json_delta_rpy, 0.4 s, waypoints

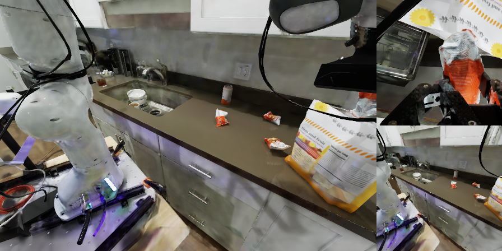R 509 -537 360, 70 -23 -68, 14 97 -18, 40. Camera -8 -485 481, 56 60 -57, 73 -68 0

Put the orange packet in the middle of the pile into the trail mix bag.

{"arm": {"position": {"x": 82.6, "y": -19.1, "z": -7.9}, "rotation": {"roll": 0.4, "pitch": 0.4, "yaw": 0.1}, "grip": 0.01}}
